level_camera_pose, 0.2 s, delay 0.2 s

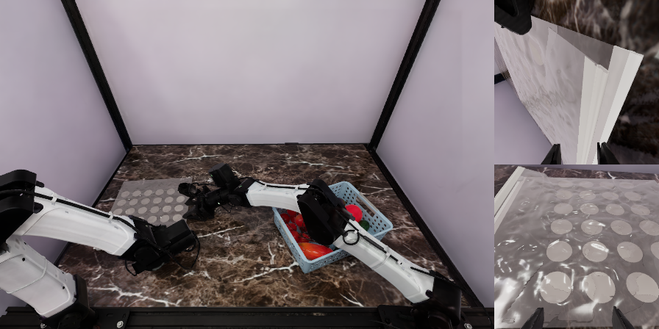R -211 641 521, -89 45 -4, -6 -2 100, 53. L -280 630 404, -33 65 68, 10 74 -66, 27. Camera 658, -1 64 77, 100 1 0
R447660380411545496494498600053 L430657351467565568510574434027

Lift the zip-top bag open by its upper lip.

R448663379413549495495500600054 L430657354466566567514574435026
